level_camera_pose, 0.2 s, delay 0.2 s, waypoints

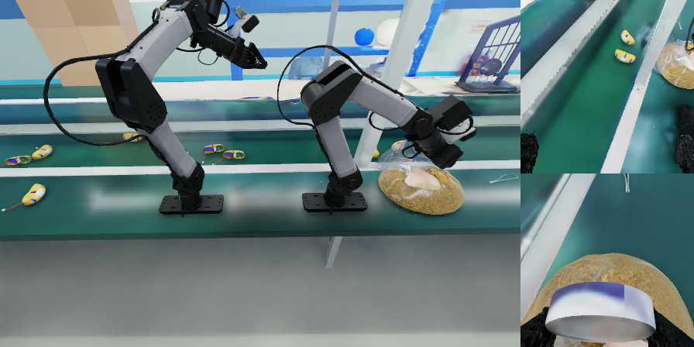R 550 447 583, 72 66 23, 29 3 -96, 57. L -12 206 753, 82 51 27, 36 -10 -93, 90. Camera 587, -1 65 76, 100 2 0
R637612396572566523529503404057 L497552438582551527536490407090

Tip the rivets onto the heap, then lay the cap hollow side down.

R637615395553583515527501404047
